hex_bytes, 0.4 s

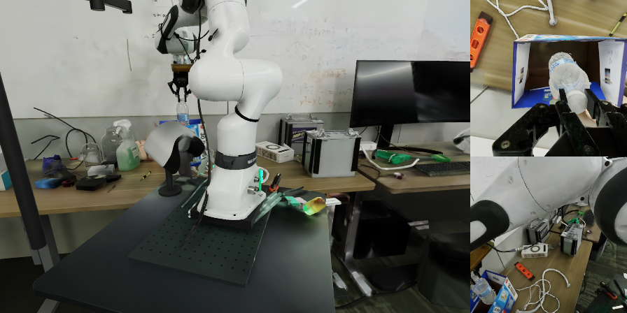R -273 172 1385, -2 100 3, -93 -1 -37, 31. Camera 525, 0 33 94, 100 0 0

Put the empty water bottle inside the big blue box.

838801AFC7F97FF800FFD
